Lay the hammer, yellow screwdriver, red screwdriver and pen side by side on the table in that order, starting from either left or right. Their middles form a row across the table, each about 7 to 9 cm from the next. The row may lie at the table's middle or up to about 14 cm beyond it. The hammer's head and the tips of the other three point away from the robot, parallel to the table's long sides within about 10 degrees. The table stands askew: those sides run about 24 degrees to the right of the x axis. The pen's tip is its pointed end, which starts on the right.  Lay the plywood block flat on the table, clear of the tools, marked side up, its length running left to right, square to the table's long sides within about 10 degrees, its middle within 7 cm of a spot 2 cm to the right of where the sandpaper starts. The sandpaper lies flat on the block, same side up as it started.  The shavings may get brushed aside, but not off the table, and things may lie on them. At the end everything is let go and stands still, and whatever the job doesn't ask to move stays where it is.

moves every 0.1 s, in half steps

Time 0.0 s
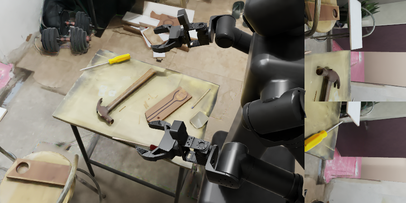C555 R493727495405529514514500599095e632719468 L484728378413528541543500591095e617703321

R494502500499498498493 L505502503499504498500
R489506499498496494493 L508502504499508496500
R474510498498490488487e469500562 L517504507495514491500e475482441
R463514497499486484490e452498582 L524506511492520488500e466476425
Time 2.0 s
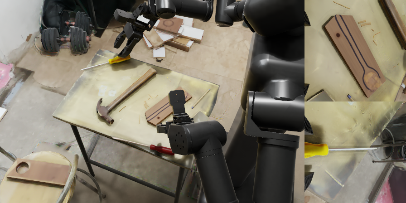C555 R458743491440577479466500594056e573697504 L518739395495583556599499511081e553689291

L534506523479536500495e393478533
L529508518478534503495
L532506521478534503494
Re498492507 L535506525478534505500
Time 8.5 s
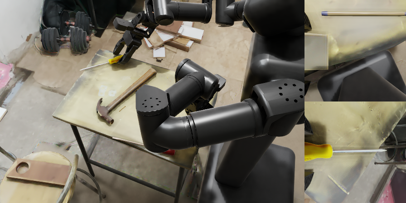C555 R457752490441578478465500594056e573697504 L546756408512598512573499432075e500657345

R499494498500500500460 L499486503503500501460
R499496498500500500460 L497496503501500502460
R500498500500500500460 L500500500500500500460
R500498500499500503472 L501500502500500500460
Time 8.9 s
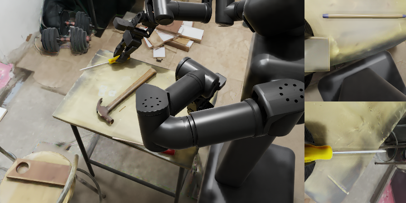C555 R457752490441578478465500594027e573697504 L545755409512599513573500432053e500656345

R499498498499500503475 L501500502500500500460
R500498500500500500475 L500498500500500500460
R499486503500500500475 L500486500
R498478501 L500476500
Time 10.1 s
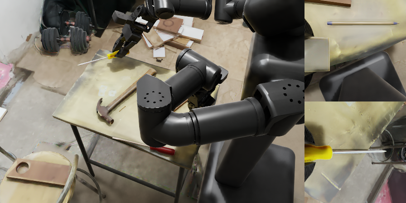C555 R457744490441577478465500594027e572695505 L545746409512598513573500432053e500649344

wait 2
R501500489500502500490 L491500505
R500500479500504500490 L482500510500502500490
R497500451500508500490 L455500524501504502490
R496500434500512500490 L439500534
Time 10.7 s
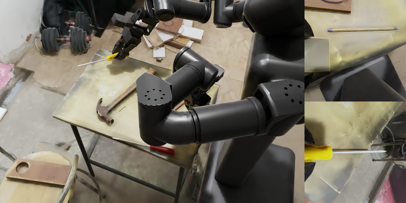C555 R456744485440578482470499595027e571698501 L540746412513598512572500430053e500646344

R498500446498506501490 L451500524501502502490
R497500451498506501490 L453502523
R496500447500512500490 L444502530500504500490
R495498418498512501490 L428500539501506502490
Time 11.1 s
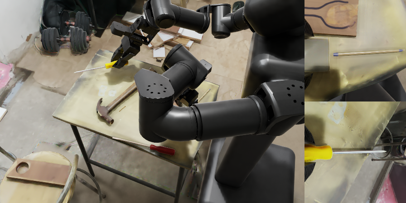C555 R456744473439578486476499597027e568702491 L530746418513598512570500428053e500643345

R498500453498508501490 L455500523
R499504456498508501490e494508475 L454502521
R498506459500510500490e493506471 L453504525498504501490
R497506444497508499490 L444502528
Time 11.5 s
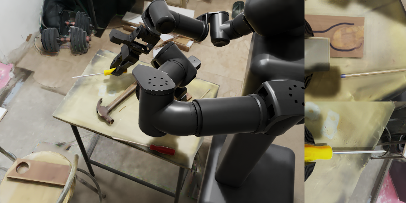C555 R455744463437577489483500598027e567705483 L521746423513598512568499426053e500641347

R499506465 L466502517e499508504
R500512475500504500490 L473508513501502502490e499514503
R499518484502506499490e502502499 L479512515
R499518477e501498504 L477512513
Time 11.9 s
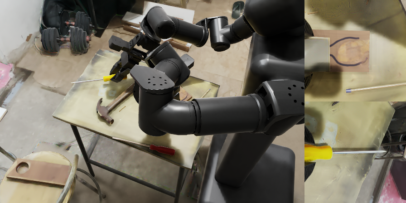C555 R455747458438578491486500599027e566706479 L515747426513599512567500426053e500642349

R499514490 L486508509
R498512494 L492510502
R501514496 L496512501
R501518497e505496522 L498514501
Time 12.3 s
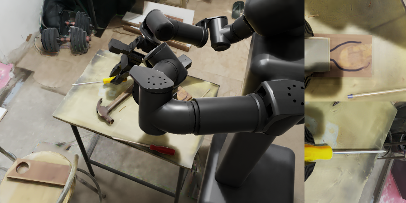C555 R455749456437577491486500599027e566706479 L514749426513599512567500426053e500643349

R502516499e502492527 L499512503
R500514506 L501510502
R498510501 L500508500
R500508500500502500530 L498506501500502500522
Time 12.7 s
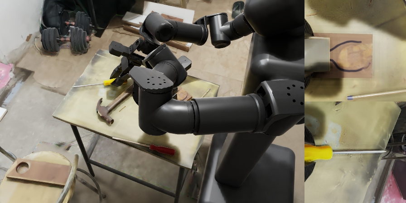C555 R455751456438578491486500599028e566705483 L514750426513599512567500425053e500644350

R499504503500502500530e499490523 L498504501500502500522
R500502500500500500527e499488523 L498504501500500500519
R499502509502500499511 L500502500500500500509
R501502502
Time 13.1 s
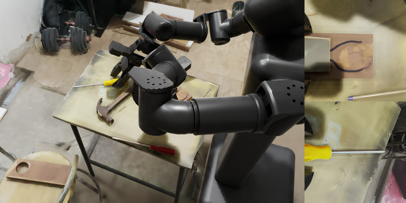C555 R455751457437578491487500599055e566704485 L514751426513598511566500425073e500644350

hold
hold
hold
hold
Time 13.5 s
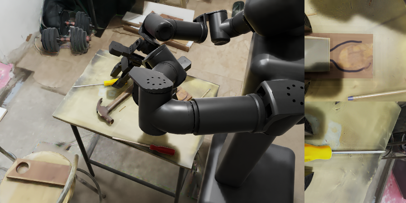C555 R455752456438578491487501599055e566704485 L514751426513598511566500425073e500644350

hold
hold
R498494501 L501494502
R500486500 L501488502
R499472498 L511478507500498500500
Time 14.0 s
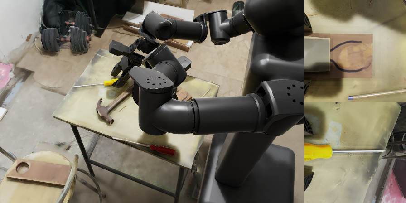C555 R455750457438578492487500599055e566703486 L514750426513599511567500425073e500644350

R496460495500498500500e487480519 L521470512500496500500
R495458485500492500500e477468526 L541468525502494499472
R496466487503486497500 L556470531502492499472
R500480485503490497500 L547482523502496499477
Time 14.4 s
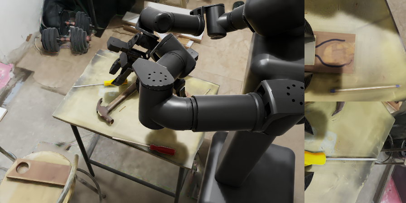C555 R455743454440579488481500598055e562698489 L522745431512598512570500429051e500644354

R499488475503484495500 L548488525502494499477
R502496453501472491500e463448522 L556490526501490497484
R498494448505466490500e452432521 L555490527503496497488e503542529
R498500454509466489500 L535494518502496499495e502536518
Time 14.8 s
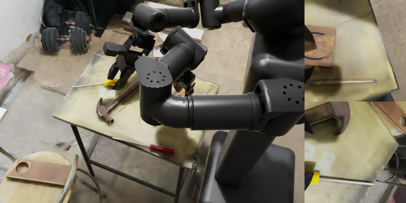C555 R455743444448583478462501593055e555689491 L530743435512598514574500433033e500648359

R499500450509464489500 L519498509
R500500448509464489500 L509498503
R497500471507480496500
R496500474505484496500
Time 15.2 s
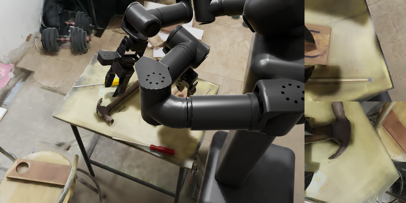C555 R456743435459587472445501583055e547679489 L532743436512598514574500433032e500651360

R501504470505480494500e471452488
R498496465505478496500e470448484
R496500489508488498500
R498500488506490498500
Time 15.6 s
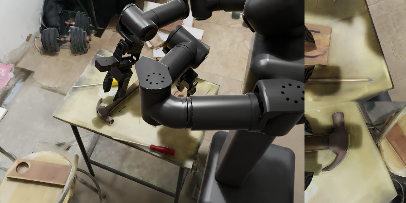C555 R456743430465589470435500576055e543673486 L532743436512598514574500433032e500651360

R499500484503490497500
R498498482503490497500
R498498486504490499500
R498498488502492499500
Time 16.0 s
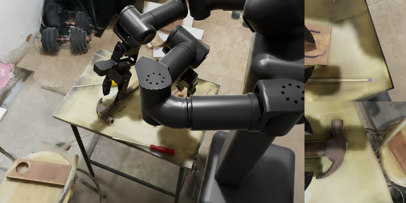C555 R456743427469590469430500571055e541670483 L532743436512598514574500433032e500651360

R498500488502492499500
R498500486504490499500
R499498490502494499500
R499498496
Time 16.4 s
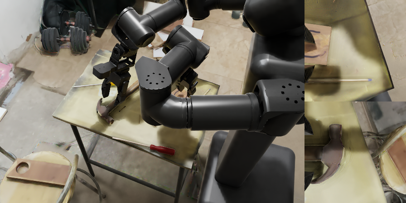C555 R456743425471590469427500568055e540668481 L532743436512598514574500433032e500651360

hold
Re498490501
Re497490499
R495498506
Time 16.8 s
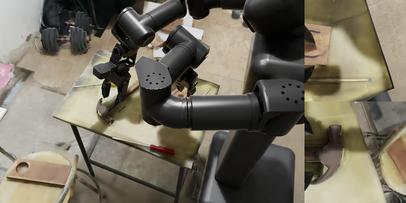C555 R456743425471590469427500568055e540667482 L532743436512598514574500433032e500651360

hold
hold
hold
hold
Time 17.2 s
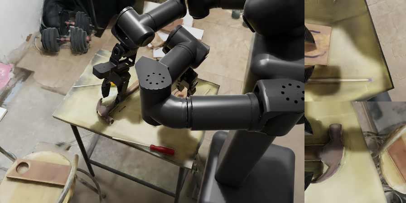C555 R456743425471590469427500568055e540667482 L532743436512598514574500433032e500651360

hold
hold
hold
L509502501
L515502502
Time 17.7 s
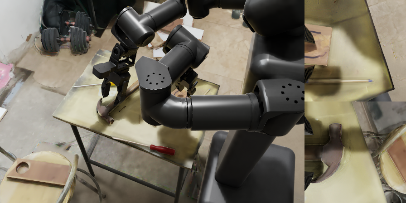C555 R456743425471590469427500568055e540667482 L532743436512598514575501434032e500651361

L537508503
L549510503
R503504501 L562512504
R503510501 L562512504499500498500
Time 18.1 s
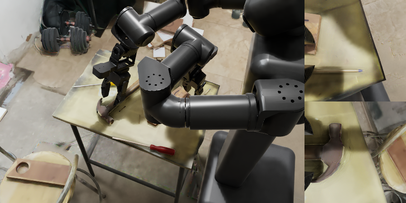C555 R456744425470590469427500568055e540667482 L541745436511598514575501434032e501656365

R505522503 L560518504
R508532504 L554520506501498497500e510514532
R506538506 L537530503e505500524
R506538505 L515538500
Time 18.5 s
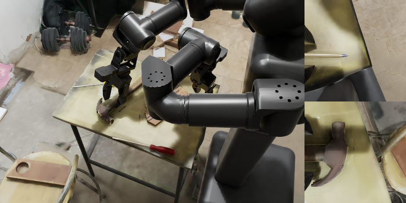C555 R457749425470590469427500568055e541670482 L550749437512598515576501434032e503661370

R505530503 L506536498
R503520501 L508528500
R500510500500500500460 L503516501499500498468
R501506497499500498460 L502508499499500498468e500488506
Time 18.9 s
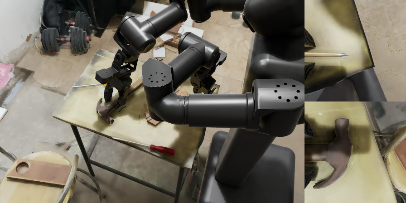C555 R457752426471590469427500568039e541671481 L551753437513598515576500434015e504662371

R501504497500500500460 L500504500500500500476e500484506
R502504499502500499471 L497504499499500503493
R502500499500498500470 L500500500498500501493
R502498499500498500470 L500498500498500501493
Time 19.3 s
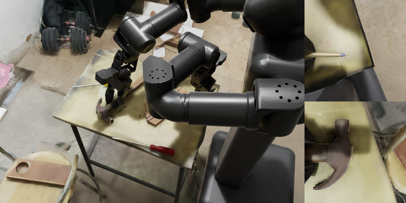C555 R457752426471590469427500568031e541671481 L550753437512598514576500434007e503660371

R502484499 L500482500
R502468499 L500466500
R497448499 L499448504
R490434495 L499442504
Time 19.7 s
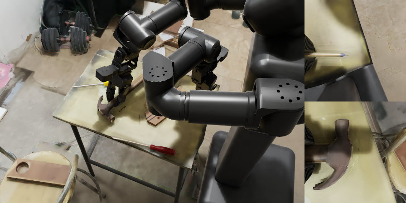C555 R458747426472591469427500568031e541669483 L551746436512598513576499434007e503657372

R490444495 L497452505e496450501
R492458496 L499464504e496452501
R495476497 L496482501
R494484495 L501496502
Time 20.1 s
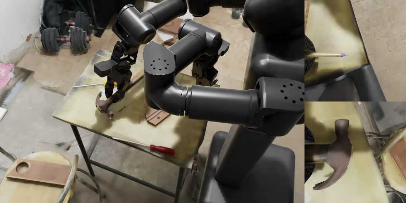C555 R458742426472591469427500568031e540666483 L550740437512598514576500435007e503650372

R494488495
R494488495
R494490495
R494490495
R497492497
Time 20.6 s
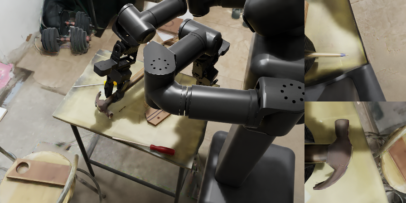C555 R457741426471591469427500568031e540666483 L550740437512598514576500435007e503650372

R499494496
R499496498
hold
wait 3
R500500506500504500490 L492500496500496500493
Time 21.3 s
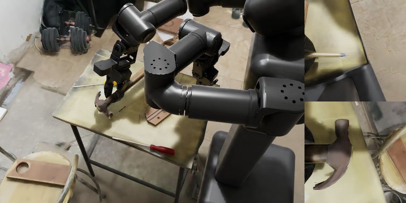C555 R457740426471590469427500568031e540666484 L550740437512598514576500435007e502650371

R500500513500508500490 L486500494500492500493
R500504527499518498490 L467500487502482499493
R501504537499524498490 L455500483502474499493
R500504548499532498490 L440500477499466498493e490490447
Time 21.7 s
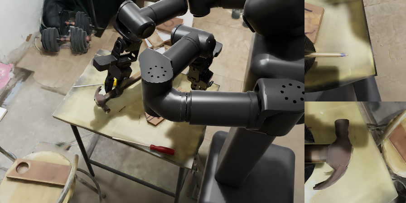C555 R456740432467591474437499578031e541668486 L544740434510598516584500446007e501650365

R500502554499536498490 L434498477499462498493e491486444
R503502530497522499490e509508516 L449500484501476502493
R502504533497522499490e510504520 L453500483500476500493
R498502549500530500490 L443500478500466500493
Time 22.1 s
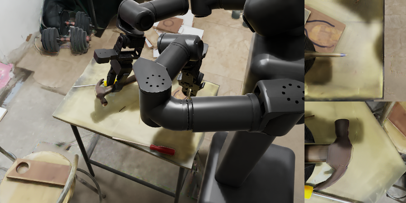C555 R456740440462590481454500589031e544671489 L533740430507598518593500464007e500649357

R499504542500524500490 L452502481500474500493
R503506537499524498490 L455502483500476500493
R504504539497530499490e514512517 L441500479500468500493
R502504533497522499490e510500518 L450500482500476500493
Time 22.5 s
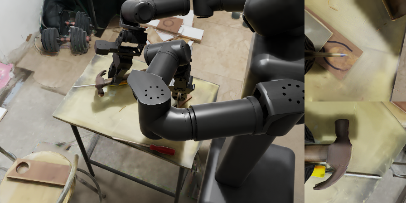C555 R456740449459590488472500596031e546675491 L523740426503598519599500483007e500649348

R502506541502522499490 L453500483500476500493
R500502546500530500490 L443500478500466500493
R501504535499522498490 L450502482500474500493
R503506537499522498490 L452500481500476500493
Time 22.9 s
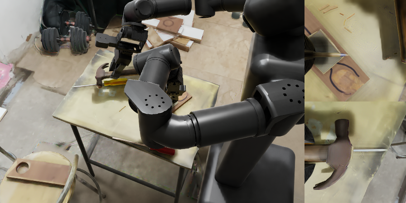C555 R456740458458590496489499599031e549677494 L515740423500598519600500501007e500649342

R500502542497530499490 L440500477500468500493
R500504534498522501490 L452502481498474501493
R502506535500524500490 L454502487500474500493
R503504543499532498490 L440500487500466500493
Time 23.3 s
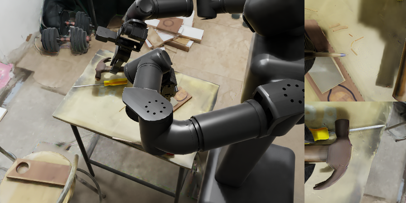C555 R455740466457590504508499600031e551680495 L505740420497598519598499521007e501649338

R501504558499536498490e515510514 L418500486501460502493
R502504560500536500490e515510514 L420500493500460500493e503512489
R502506535500522500490 L453500496500476500493e501514496
R503510524497518499490 L454502500500476500493
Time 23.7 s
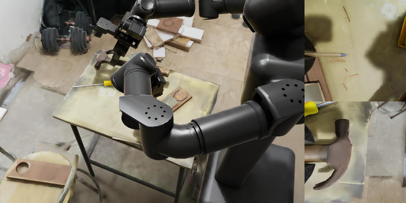C555 R455740476459590513530500595031e554682497 L492740418492598517591500542007e501650336

R502512535497526499490 L439502500500466500493
R503512529500518500490 L451502498500476500493
R503526516500510500490 L453502498500476500493
R500536515500512500490 L439502500500468500493
